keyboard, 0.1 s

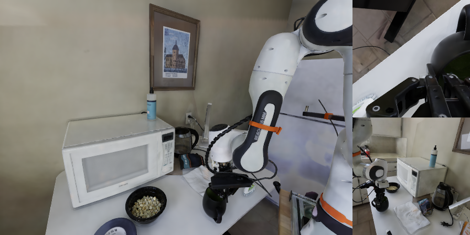R 241 519 502, 21 98 -2, -97 21 9, 9. Camera 606, 1 29 96, 100 -4 0

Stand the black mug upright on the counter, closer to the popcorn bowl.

> x9
